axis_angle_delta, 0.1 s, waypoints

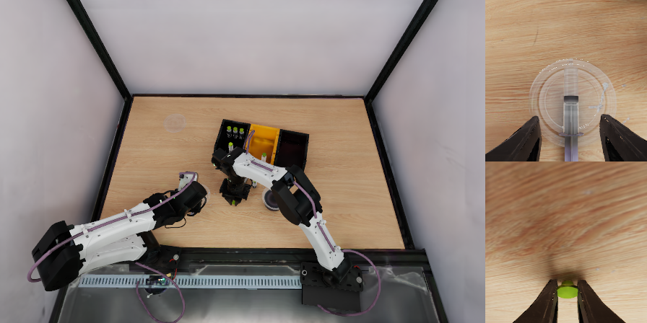R 221 48 14, -27 5 -96, -15 -99 0, 15. L 210 195 79, 62 0 -78, 0 -100 0, 41. Camera -133 -22 968, 49 5 -87, 11 -99 0

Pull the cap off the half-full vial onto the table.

right position: 0.0 0.0 0.1; rotation: -0.61 -0.74 -0.28 0.3; gripper: 0.0
left position: 0.0 0.0 -0.1; rotation: -0.11 0.99 0.08 0.5; gripper: 4.2
